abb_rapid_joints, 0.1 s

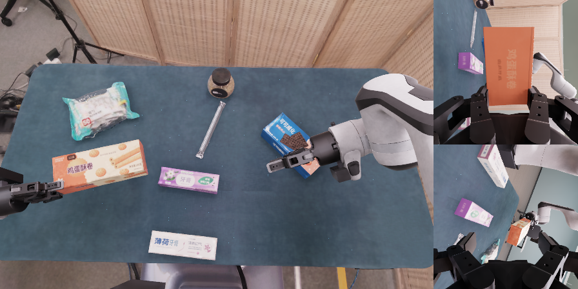R joints -2 15 -9 -126 55 88 61, 433 -129 213, -30 88 -37, -38 24 89, 85. L joints 44 30 16 -128 -56 70 32, 337 404 167, 32 -95 0, -1 -1 100, 43. Camera 241 -5 842, 35 3 -94, 9 -100 0
T_ROB_R: MoveAbsJ [-2.5,14.9,-9.5,-126.5,54.8,88.2,60.6], vmax, fine, tool0;
T_ROB_R: g_MoveTo 84.9;
T_ROB_L: MoveAbsJ [43.7,30.3,15.7,-127.6,-55.5,70.4,31.8], vmax, fine, tool0;
T_ROB_L: g_MoveTo 43.4;

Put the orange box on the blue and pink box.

T_ROB_R: MoveAbsJ [-3.1,19.3,-8.9,-126.7,61.7,85.9,63.2], vmax, fine, tool0;
T_ROB_L: MoveAbsJ [40.4,28.5,13.4,-129.4,-57.3,72.0,29.5], vmax, fine, tool0;
T_ROB_L: g_MoveTo 42.7;
